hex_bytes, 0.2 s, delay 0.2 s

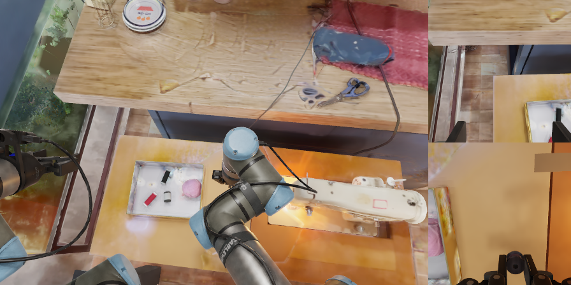R 27 852 174, -1 100 -7, 99 0 -11, 20. L -414 635 208, 8 84 53, 99 0 -14, 87. Camera 985, -4 94 35, 100 4 0

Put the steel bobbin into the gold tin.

6FE5B78EF7FC7CB819FF9800800800800800800000
